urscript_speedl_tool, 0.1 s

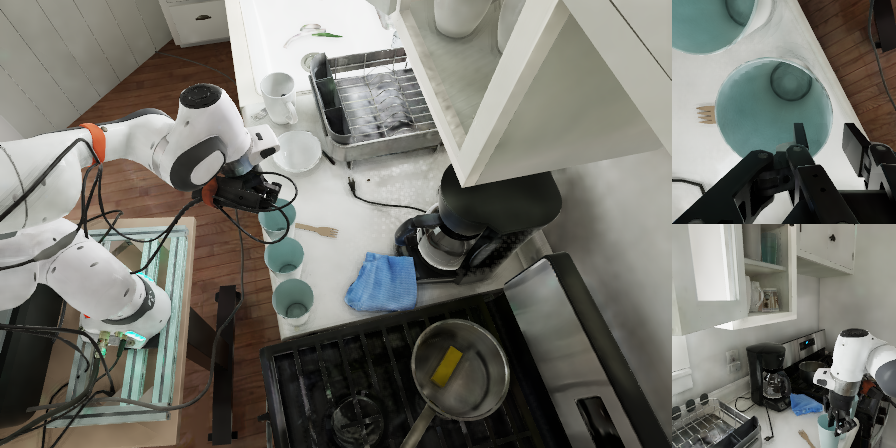R -158 877 490, 16 99 -4, -94 16 30, 33. Camera 1017, 1 89 45, 100 -1 0

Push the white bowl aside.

speedl(in_tool([-0.138, 0.004, -0.019, -0.05, -0.05, 0.41]), a=5)
rq_move(163)
